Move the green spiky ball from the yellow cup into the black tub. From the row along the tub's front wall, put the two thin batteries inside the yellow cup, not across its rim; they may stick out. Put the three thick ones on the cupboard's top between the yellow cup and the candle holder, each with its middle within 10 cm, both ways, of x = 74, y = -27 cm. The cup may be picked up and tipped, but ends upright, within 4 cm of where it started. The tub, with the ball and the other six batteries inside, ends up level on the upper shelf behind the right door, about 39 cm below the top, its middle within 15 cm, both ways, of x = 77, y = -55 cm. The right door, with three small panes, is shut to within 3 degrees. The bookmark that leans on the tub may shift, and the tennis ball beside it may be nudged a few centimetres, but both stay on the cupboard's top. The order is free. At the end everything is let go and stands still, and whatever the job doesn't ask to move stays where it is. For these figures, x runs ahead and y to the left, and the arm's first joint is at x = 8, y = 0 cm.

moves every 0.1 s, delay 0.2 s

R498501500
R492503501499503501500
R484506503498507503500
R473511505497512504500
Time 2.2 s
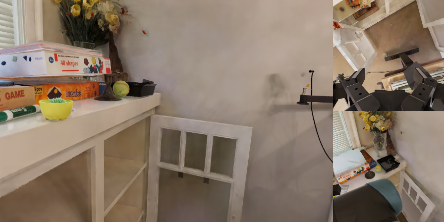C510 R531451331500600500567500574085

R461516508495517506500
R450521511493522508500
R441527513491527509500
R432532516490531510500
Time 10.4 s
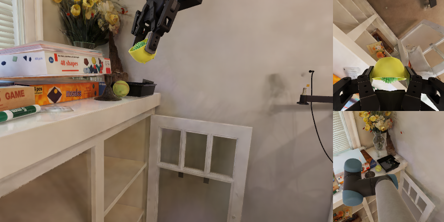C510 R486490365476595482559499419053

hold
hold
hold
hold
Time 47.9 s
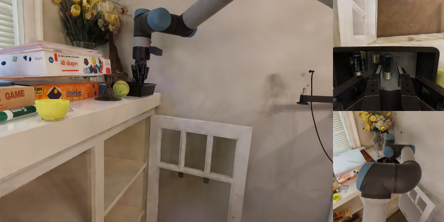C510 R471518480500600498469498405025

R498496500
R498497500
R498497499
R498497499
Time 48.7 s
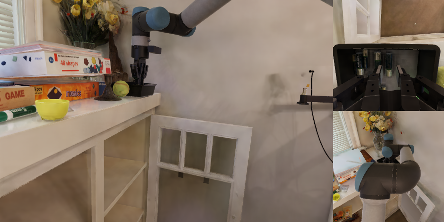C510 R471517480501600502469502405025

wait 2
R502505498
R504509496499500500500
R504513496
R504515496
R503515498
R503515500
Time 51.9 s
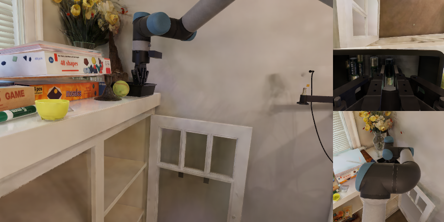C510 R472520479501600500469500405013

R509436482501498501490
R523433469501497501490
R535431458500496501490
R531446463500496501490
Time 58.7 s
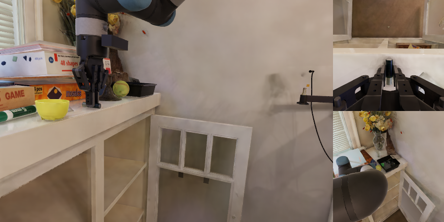C510 R452523388500600500477500403015

hold
hold
hold
hold
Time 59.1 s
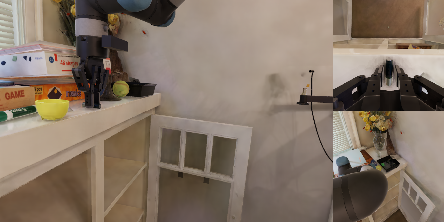C510 R451524388500600500477500403020

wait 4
R501489500
R501479500
R517466505
R531455511
R547448516
R559444520
R567442522
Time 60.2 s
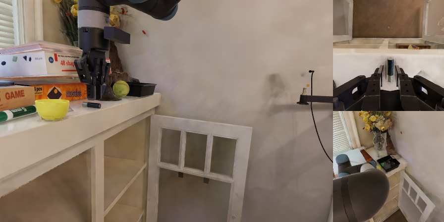C510 R455516390500600500477500403020

R554455517
R555455517
R540468512
R529478508
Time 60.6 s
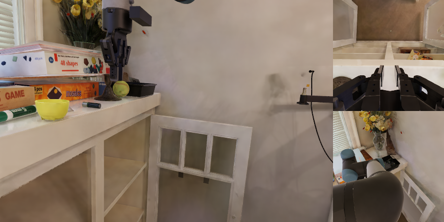C510 R469504395500600500477500403020

R518487505
R511493502
R507496501
R505497500
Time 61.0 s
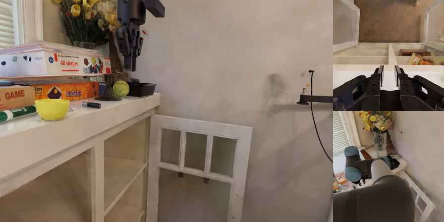C510 R475499397500600500477500403020

R504498500
R502499500
hold
hold
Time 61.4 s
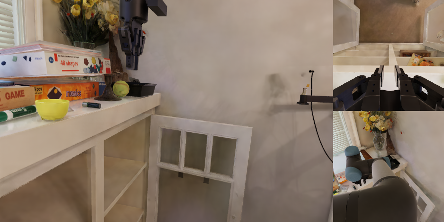C510 R476498397500600500477500403020

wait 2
R497500507
R491500526500501500500
R483501555
R476503590501503500500
R474507622501503500500
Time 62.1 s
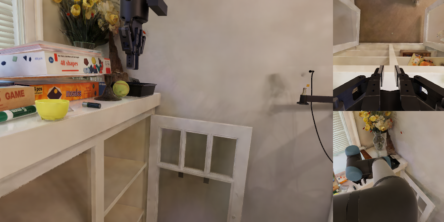C510 R475498402500600500476500403020

R479507604
R484511623501503500500
R492516636501503499500
R496515611
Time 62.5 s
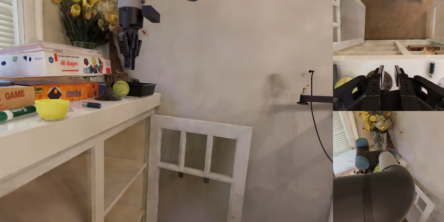C510 R469499425500600501474501403020

R503520623501503499500
R512524626501503499500
R512520600
R517522599
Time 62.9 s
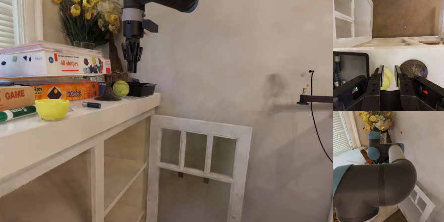C510 R468502454501600502472502404020

R520522588501502499500
R518519572
R514515551
R509511532
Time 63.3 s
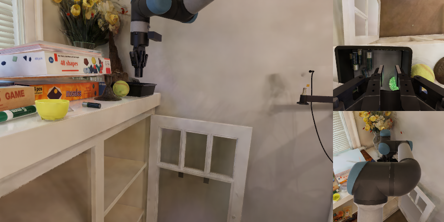C510 R472507479501600503470503405020

R505508517
R502506509
R501505504
R501504502
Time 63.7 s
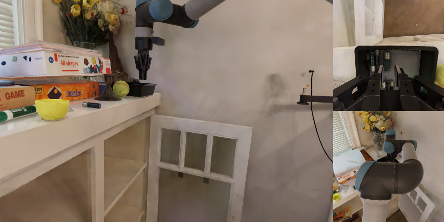C510 R474508485501600503470503405020

R500504501
R500503501
hold
hold
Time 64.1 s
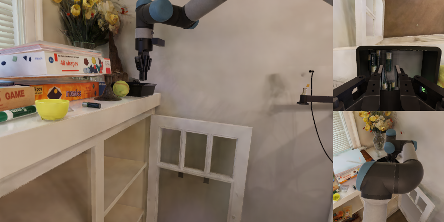C510 R474509485502600503470503405020

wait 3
R500504500
R501509500
R501514500499500501500
R501518500
R502521500
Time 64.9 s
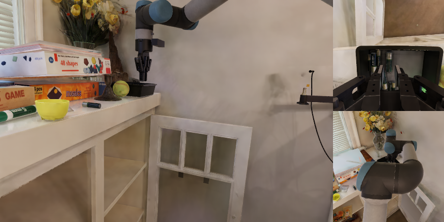C510 R474510485501600503470503405020

R502522500
R502523500498500501500
R502523499
R501522499
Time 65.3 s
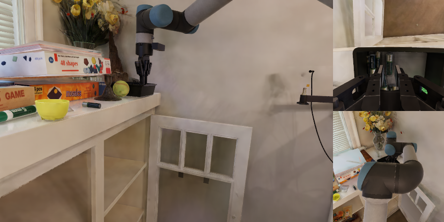C510 R474514486501600502469503405020

R501521499
R500519499
R500518499
R500516499
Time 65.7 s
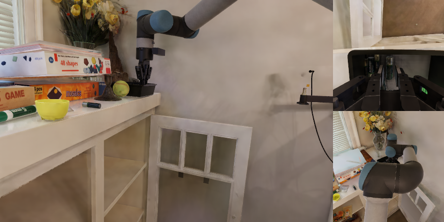C510 R475520486500600501469501405020

R500514499
R500511499
R501508499
R501506499
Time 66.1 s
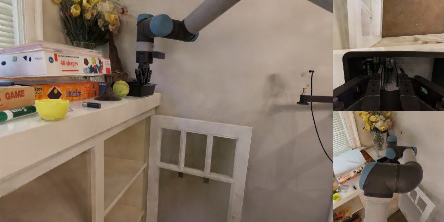C510 R475522486500600501469501405020

R501504499
R500503499499500500479
R500503499499500500479
R500502499499500500479
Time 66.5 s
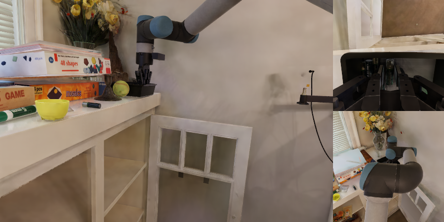C510 R475523486500600501469501405020

hold
R500500500500500500488
R500500500500500500487
R500500500500500500487
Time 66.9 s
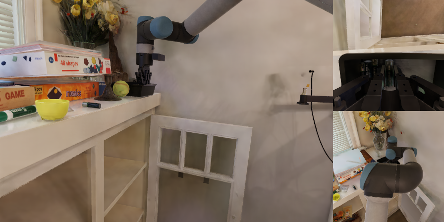C510 R475523486500600500469500405013

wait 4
R498488499
R497477499
R496466499
R494456499
R493449499
R492446499
R503443489
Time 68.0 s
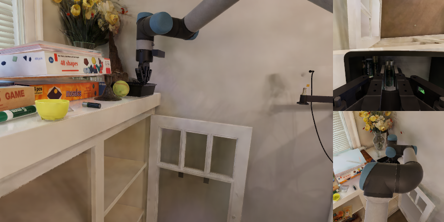C510 R474516485501600499469500405013

R514441479501499501490
R526439467501498501490
R535439458501496501490
R542439453501496501490
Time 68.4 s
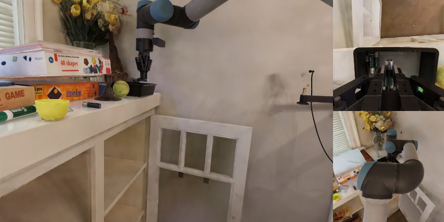C510 R476506483501600499470500405013

R545439450501495501490
R535452462501497500490
R536453461501497500490
R537452460501497500490
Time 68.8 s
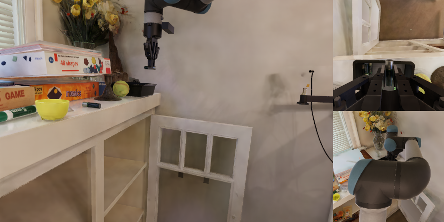C510 R486491471501600499474500404013

R530461468
R522471477
R514481486
R508488493
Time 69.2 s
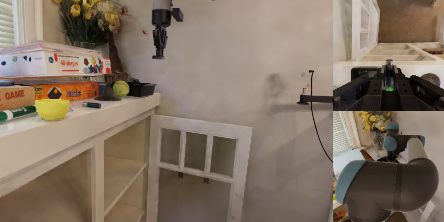C510 R493483463501600499475500403013

R504492496
R503493498
R502494499
R501496500
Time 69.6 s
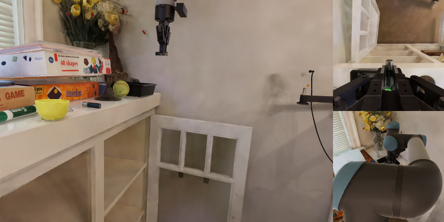C510 R495482462501600500476500403013

R500498500
hold
hold
hold
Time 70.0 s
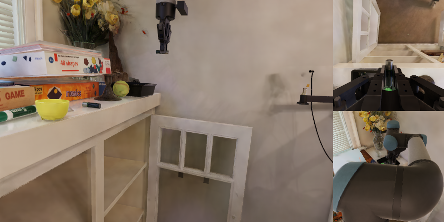C510 R495480462500600500476500403013

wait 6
R487510489
R457531457
R421560409
R427556414
R443545429
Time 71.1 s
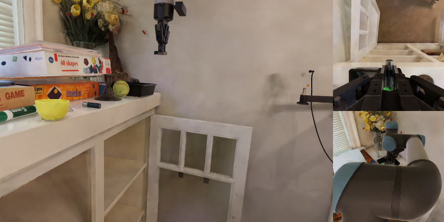C510 R489484456500600500476501403013

R433560397
R450547418
R437566378
R453552401
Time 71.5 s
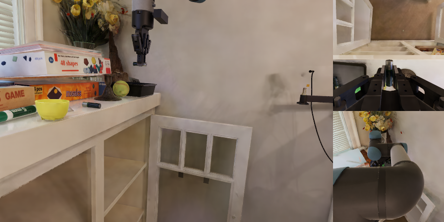C510 R473497435500600501476501403013

R453560382
R468545411
R475540419
R485527444
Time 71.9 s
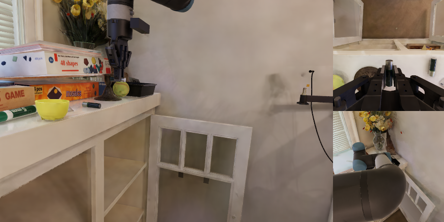C510 R460510409500600501476501403013

R492518464
R497510479
R499506489
R500503495
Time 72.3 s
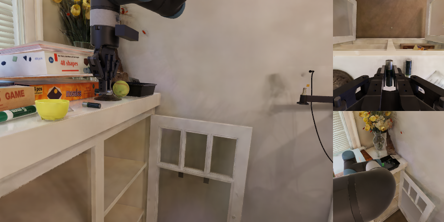C510 R457516397500600501476501403013

hold
R501500502
R501499503
R501499504
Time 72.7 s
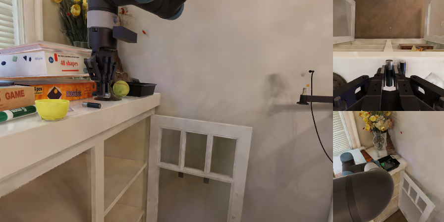C510 R457518395501600500476500403013

R501498504
R501498503
R500499502
R500498502
R499498501
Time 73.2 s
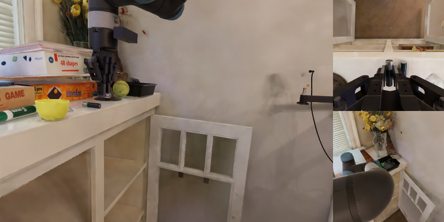C510 R457518395501600500476500403013

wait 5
R497503500
R495507501
R492510502
R491514502
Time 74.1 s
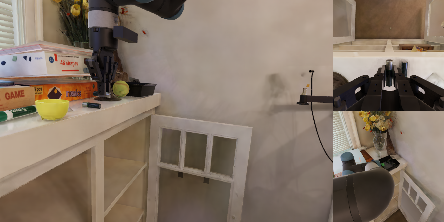C510 R456518396500600500476500403013

R491515502
R491516502
R493516501
R495515500
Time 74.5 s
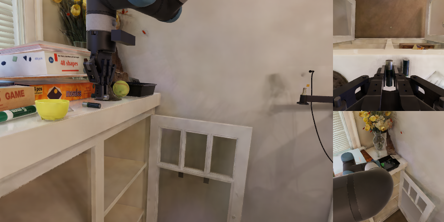C510 R455520397500600500476501403013

R497512499
R499509499
R499507499
R500505498
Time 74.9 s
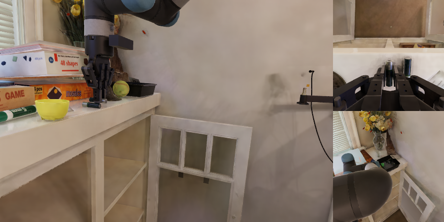C510 R454522397500600500476501403013

R500504498499500500514
R500504498499500500508
R500504498499500500508
R500503499500500500508
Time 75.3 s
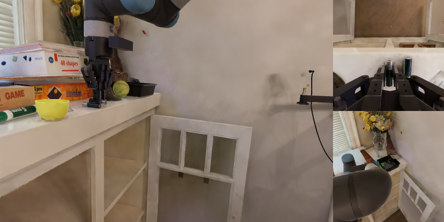C510 R453523397500600500476500403013

R501502499500500500505
hold
hold
hold
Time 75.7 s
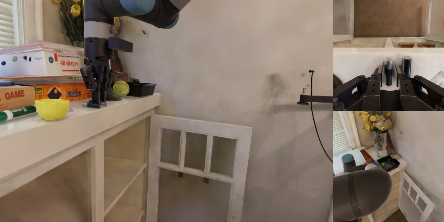C510 R453524397500600500476500403021

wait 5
R499489501
R499480501
R512468501
R525459502
R541453502
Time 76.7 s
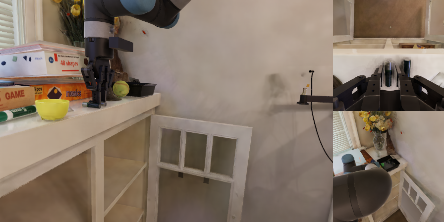C510 R454521396500600500476500403020

R553450503
R560448503
R565447503
R551459502
